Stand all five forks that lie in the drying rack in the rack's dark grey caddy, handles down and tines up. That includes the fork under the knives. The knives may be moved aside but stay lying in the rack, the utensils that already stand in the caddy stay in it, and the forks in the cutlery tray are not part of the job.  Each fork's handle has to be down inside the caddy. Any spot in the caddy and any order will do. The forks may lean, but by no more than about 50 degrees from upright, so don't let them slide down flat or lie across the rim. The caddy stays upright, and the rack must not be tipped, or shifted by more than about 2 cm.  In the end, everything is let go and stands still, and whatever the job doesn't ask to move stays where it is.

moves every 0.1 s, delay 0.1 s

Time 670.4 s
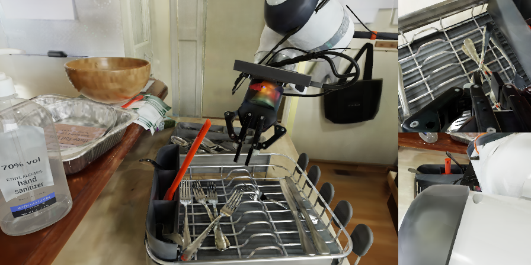C527 R526571358469581451410491542020e630443355

R466550475492519495500
R470540482495513497500
R474532487497509498500
R479523493499506500500
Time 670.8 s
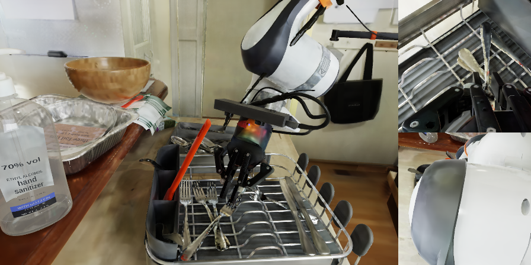C527 R519586350465579450418500557020e617449357

R482516496499504501500
R487508498
R490503500
R492500501
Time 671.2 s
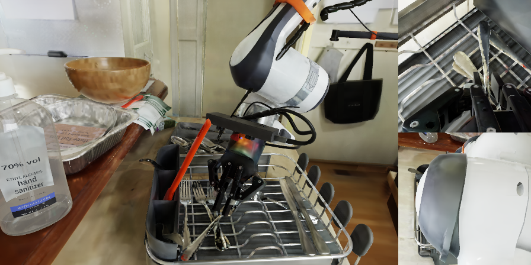C527 R516592348464579450420502560020e611453358

R493499501
R493499501
R495500500
R497501500
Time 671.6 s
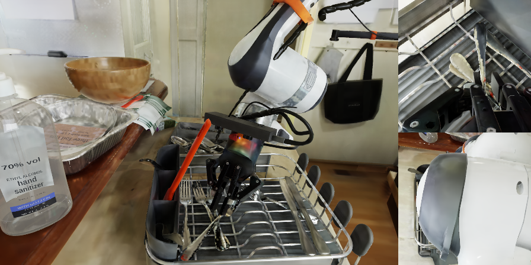C527 R515592348463579450420501561020e611453358

R498501499
hold
hold
hold
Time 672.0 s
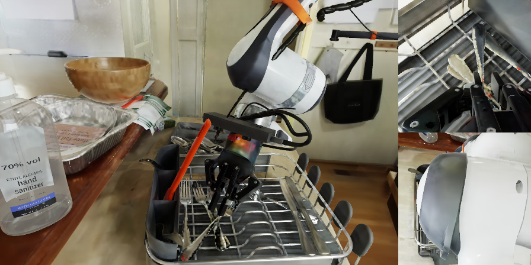C527 R514592348463579451421500561020e610453358

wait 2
R500502499
R499504498
R497507496
R496510495
R495512495
R495513495
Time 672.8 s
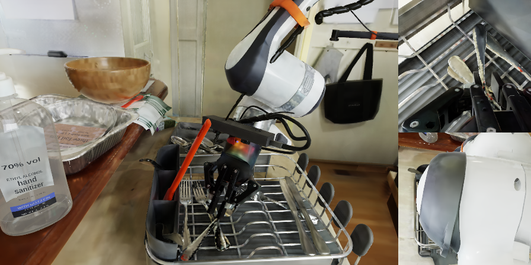C527 R513593347463579451421500561020e609454358

R496513497
R497512499
R498511500
R499509501
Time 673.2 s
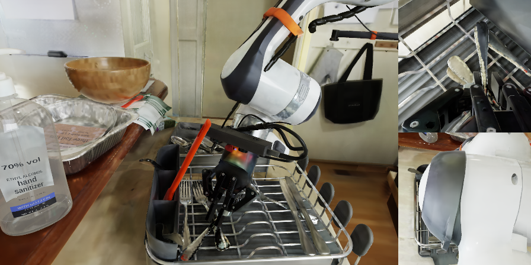C527 R513597346463579451421500561020e606456359

R499506501
R499503500
R500503501
R500503501
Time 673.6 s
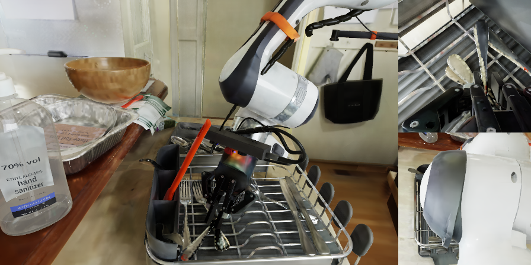C527 R512598346462579451421500561020e605457359

R500503501
R500503501
R500503501
R500503501
R501503501500500499480
R501503501500500499480
R501503501501500499482
R502503502501500499491
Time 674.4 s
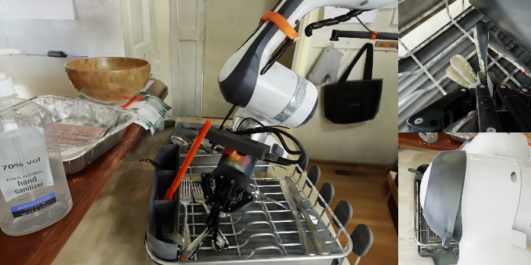C527 R512598346462578451420500561009e605457359

R502503502501500499491
R502503502501500499491
R502503502
R502503502
R502503502
R502503502
R503502502
R503501502
R505499503
R507496503
R509490505
R511485507
R514478509
R517471511
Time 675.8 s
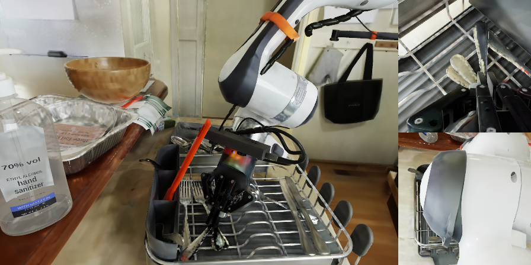C527 R512598346463579451420500560009e606457359

R518468511
R518466508
R517471503
R516477498
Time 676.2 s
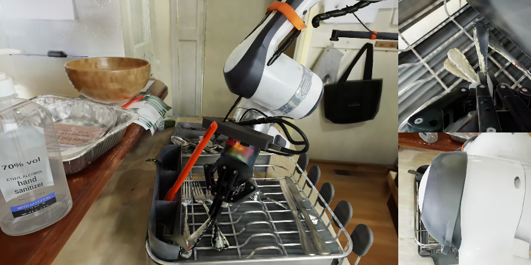C527 R513594350462579453421498561009e609454359

R514482496497500498491
R513485496497500498491
R512485496497500498491
R511485496497500499491
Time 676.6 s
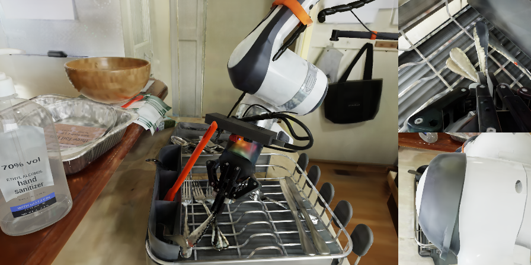C527 R515593350462580453421498561009e611453358

R509485497
R506488498
R504492499
R502497500
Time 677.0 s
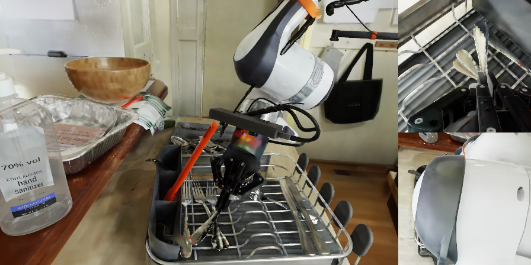C527 R517589349462579451421500561009e614451357

hold
R498503500
R497503500
R497503500
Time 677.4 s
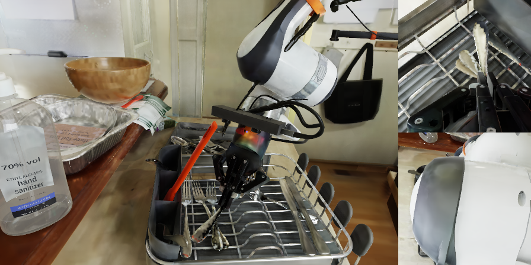C527 R518588349462579451421500561009e615450357

R497503500
R497503500
R497503500
R497503500
R497502501
R496501501
R497501501
R498500501
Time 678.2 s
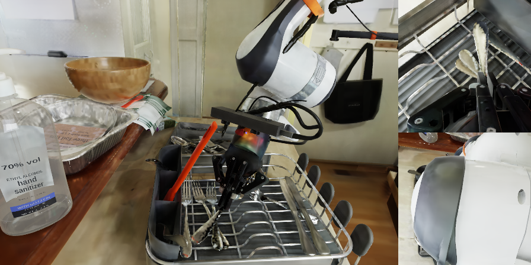C527 R518589349463579451421500561009e614451357

hold
hold
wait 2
R498497504504495503491
R496493507507490506491
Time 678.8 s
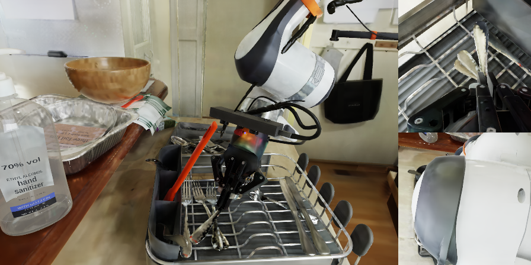C527 R517589349463579451421500561009e614451357

R491487515513482512491
R488481521519476517491
R485475527523471522491
R484471529527467524491
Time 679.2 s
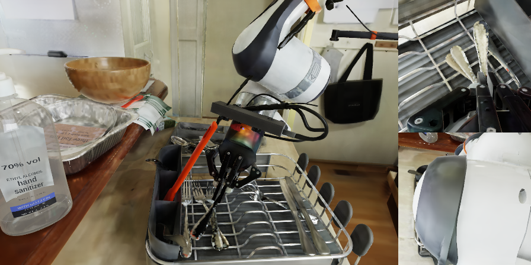C527 R514586353462580453412484544009e615450358

R484468530528465526491
R484468530529464526491
R484467529530463525491
R485466527531462524491
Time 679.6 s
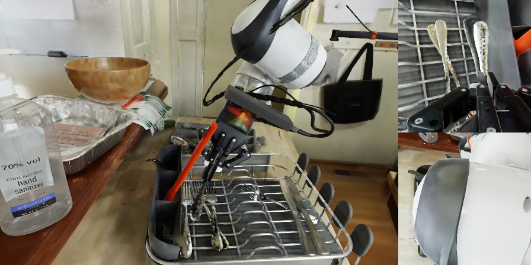C527 R508578361456581460412453503009e617449358

R485464523532462523491
R486462520532462521491
R486461518533462520491
R486459516534462520491
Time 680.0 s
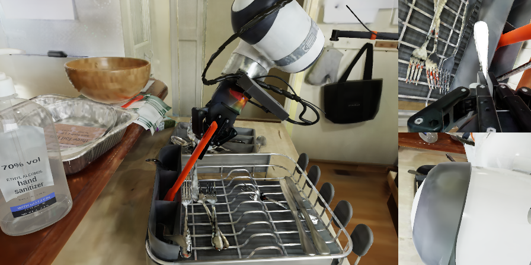C527 R503569368452581466433441455009e620447358

R486460515534462520491
R487461514534462519491
R487464513535462518491
R487467512535462517491
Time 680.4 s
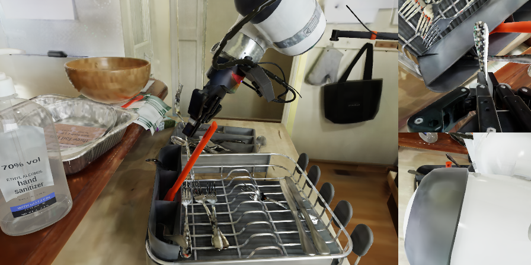C527 R498558372448581473470453417009e624446356

R487470510536461516491
R488473509536461516491
R486476507534464515491
R485478505533466514491
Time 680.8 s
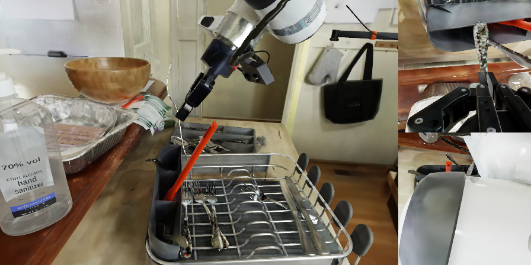C527 R494550375444580479512483402009e625445356

R482482500527473511491
R479486496522479509491
R478495493514487506491
R477503492509492504491
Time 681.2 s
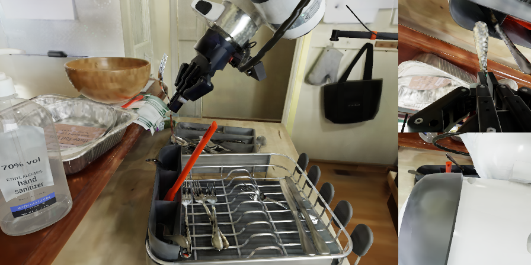C527 R489546375441579483539509408009e625445355

R480513494506496503491
R483519496504498502491
R488524498503499502491
R491526500502500502491
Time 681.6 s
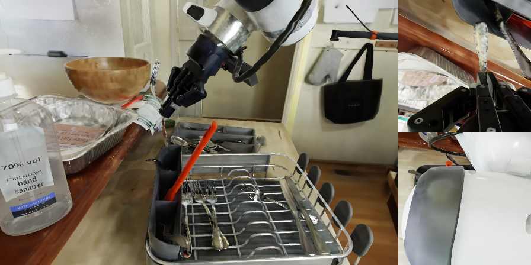C527 R486549373442579483544513411009e621447356

R492528501502501503491
R493529502502501503491
R494530503502501503491
R494531504502501503491
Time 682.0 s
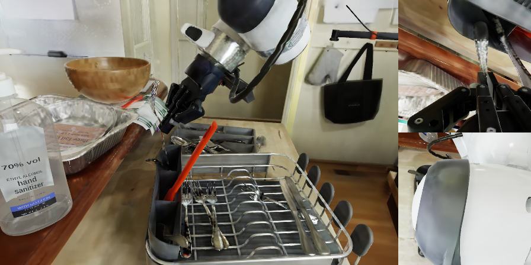C527 R485559373442579483544513411009e616450358

R494529505502501502491
R494527504
R494523502
R495521500
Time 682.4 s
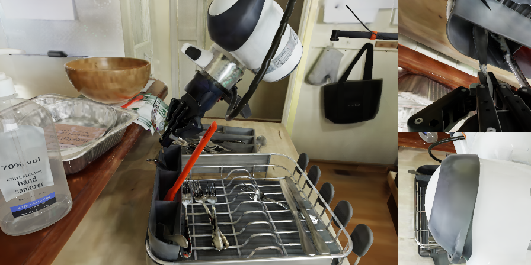C527 R485568374441579484543514411009e611453361

R495514501
R495509502502500503491
R496504502502501503491
R496500502
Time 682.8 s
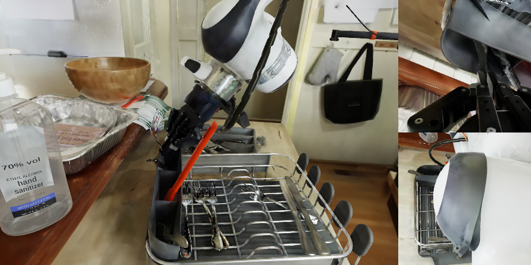C527 R485573374441579483544514411009e609456363

R497499502
R497498501
R497498501
R498498501
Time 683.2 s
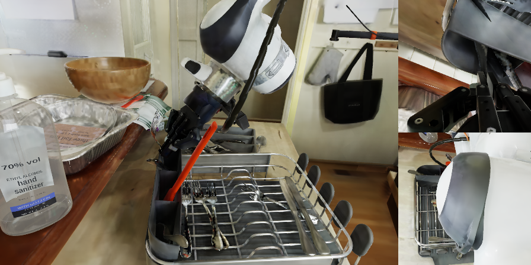C527 R484573374441579483543514411009e608456364

R498499501
hold
hold
hold
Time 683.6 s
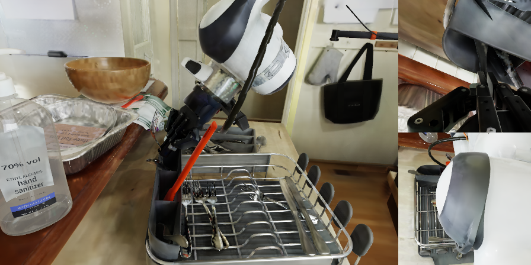C527 R484573374440578485543516411009e608456364

hold
hold
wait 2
R500499499500500500514
R500499499500500500511
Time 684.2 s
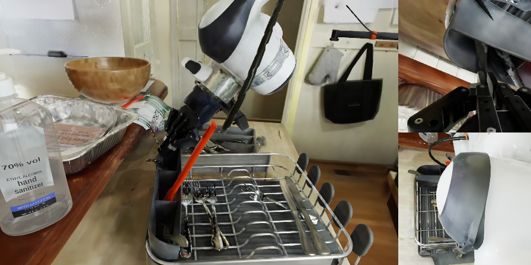C527 R484573374440578485542516411009e608456364

R500499499500500500511
hold
R502502499
R502502499
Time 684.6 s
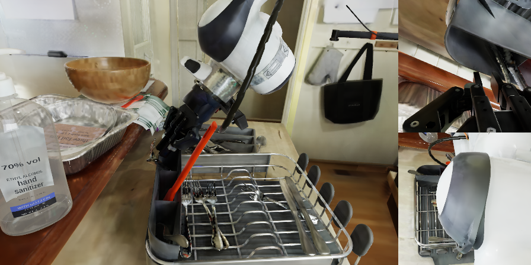C527 R483572374439578485542516411020e608456364

R502502499
R502502500
R502501500
R502501500
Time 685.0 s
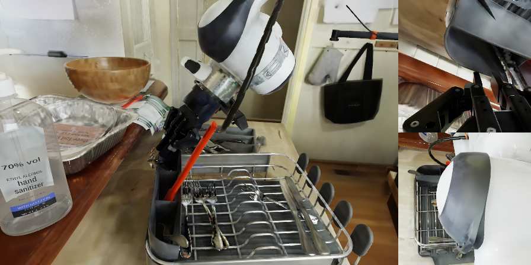C527 R483573374439578485542516411020e608456364

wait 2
R504497500500500499518
R507493501500500499518
R512487502498501498516
R518481503497502498506
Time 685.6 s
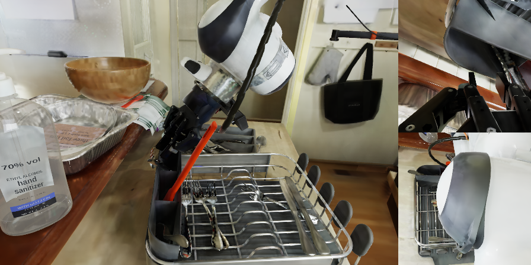C527 R483573375439578485542516411035e608456364

R523481501491508493500
R526483497486512489500
R527492493479520483482
R527500490474526479482
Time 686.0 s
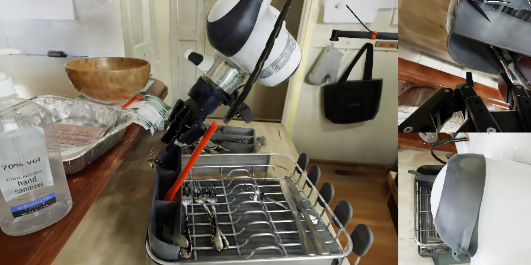C527 R487569376442580485534507406037e611453362

R528507489471531476484
R528511489471533473495
R529513490472535471500
R528513490473535470500
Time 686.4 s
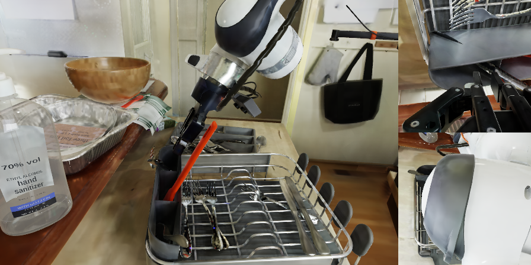C527 R493572374455586477503476403020e613452360

R526513490474536469500
R525514490475536468500
R524517491477536467500
R523520491478536466500
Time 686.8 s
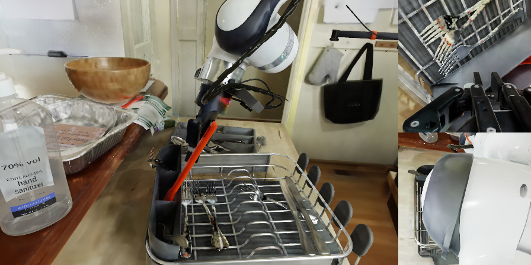C527 R501577371471590466460456419020e612453360

R523523490479536464500
R523524490480536463500
R523524490481535463500
R522523490481534463500
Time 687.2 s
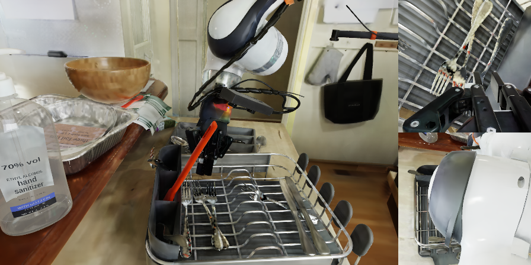C527 R509583367486588454422462451020e608456361

R519522490483531467500
R515522490484528471500
R508521491488520478500
R504520492491514484500
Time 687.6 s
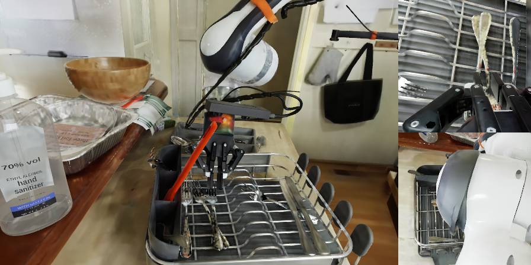C527 R515591364496582443403483482020e603461364

R500515494494508489500
R499511495495505493500
R499504496496503495500
R499499496497502496500
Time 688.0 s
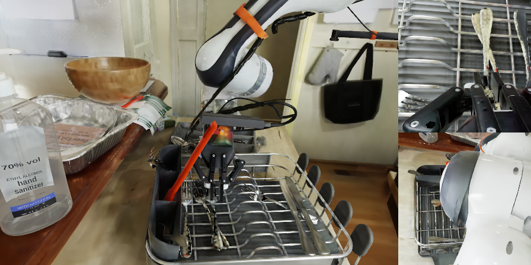C527 R515597363497580440401490491020e599464365

R500496497497502496500
R500495497498501496500
R501496497498501496500
R501496497498501496500
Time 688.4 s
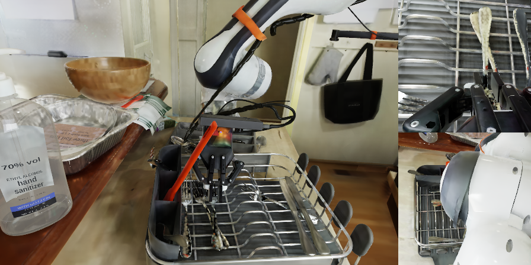C527 R515597363497580440401490491020e598465365

R501497498498501496500
R501499500499501497500
R502501502
R502501503
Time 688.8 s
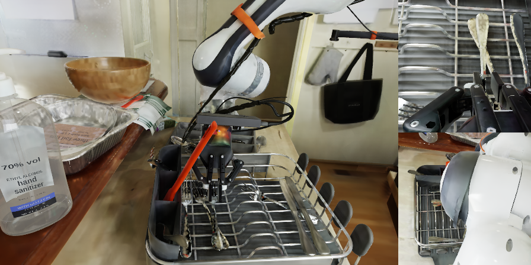C527 R514596361498578438401493493020e598465365

R503501503
R502500502
hold
hold
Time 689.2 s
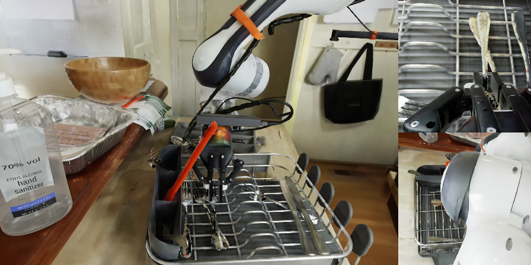C527 R515596362499579438400493493020e598466365

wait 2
R500501497500501500500
R500503495500502500500
R499507493500503500500
R499510492500504501500
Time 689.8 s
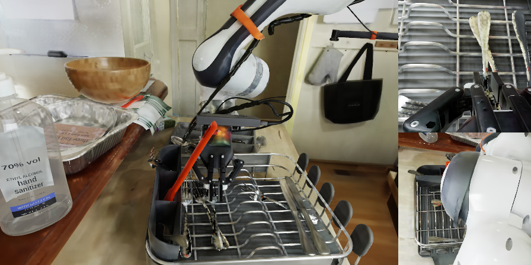C527 R515596362499579438400494493020e598466365

R499513492500504501500
R498515494500503502500
R497515496501503502500
R496515497501503502500
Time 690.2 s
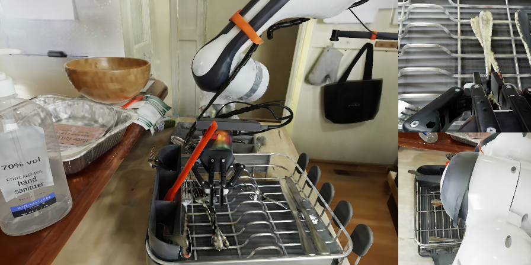C527 R516599361500578438400495494020e597467365

R495511498501503503500
R495511498501502503500
R496511498501502503500
R496511498501502503500
R496511498501502503500
R496511498501502503500
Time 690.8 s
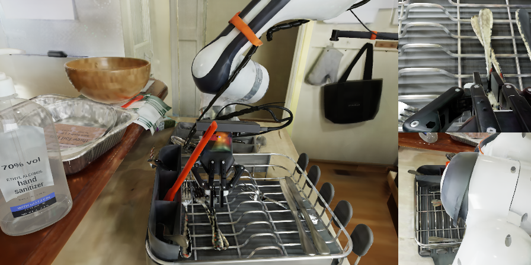C527 R515599360500578437400495495020e597467365

R497511499502501502500
R498511499502501502500
R498511499502501502480
R498511499502501502480
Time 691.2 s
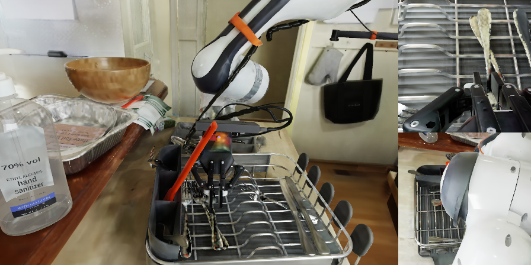C527 R515599360499578437400495496019e597467365

R499511499501501502483
R501511499501501502493
R501511499
R501511499
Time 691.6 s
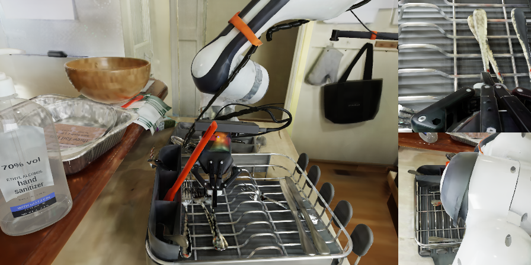C527 R514599360498578438400494496000e597467365

R501511499
R501511499
R501511499
R501511499
R501511499
R502509499
R503508499
R506504499
R509501499
R513495500
R518489500
R522482500
R524476501
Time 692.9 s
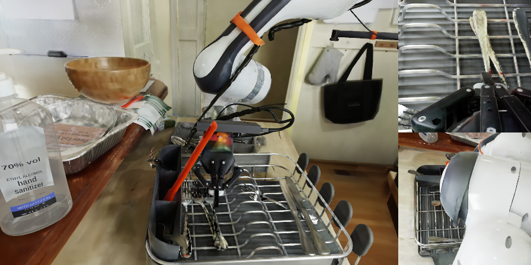C527 R516599360498578438400495497000e598466365

R522473502
R519473502
R515478502
R512483502
